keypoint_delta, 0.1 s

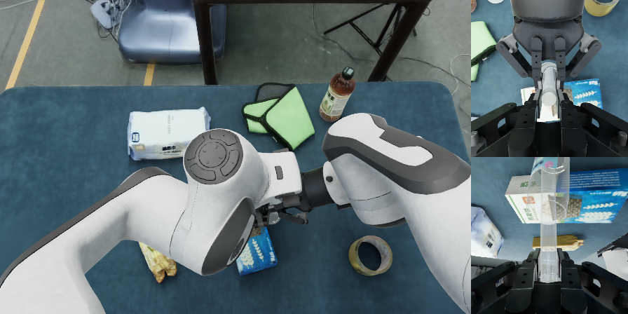R 64 716 199, -77 64 -6, 15 8 -99, 20. L 47 660 191, 23 96 13, 15 9 -98, 18. Camera 885, -1 92 40, 100 1 0

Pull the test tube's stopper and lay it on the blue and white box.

R501500499503502480497499519 L499500499497498518502502481
